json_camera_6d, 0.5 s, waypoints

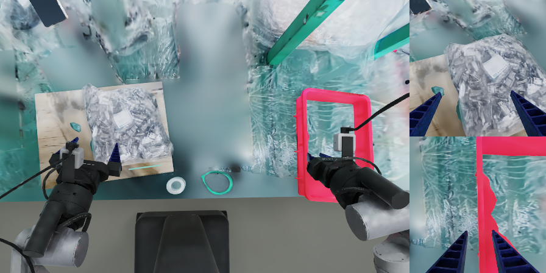R 317 53 755, -8 -39 92, 100 2 10, 36. L -294 18 713, 5 -75 66, 98 15 10, 103. Camera 849, 10 -8 -99
{"right": {"position": [0.317, 0.053, 0.755], "rotation": [0.052, -0.922, -0.385, 0.995, 0.015, 0.098], "gripper": 0.036}, "left": {"position": [-0.294, 0.018, 0.713], "rotation": [0.176, -0.643, -0.746, 0.983, 0.153, 0.100], "gripper": 0.103}}

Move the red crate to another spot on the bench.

{"right": {"position": [0.309, 0.024, 0.849], "rotation": [0.016, -0.997, 0.071, 0.995, 0.022, 0.093], "gripper": 0.036}, "left": {"position": [-0.294, 0.018, 0.713], "rotation": [0.176, -0.643, -0.746, 0.983, 0.153, 0.100], "gripper": 0.103}}
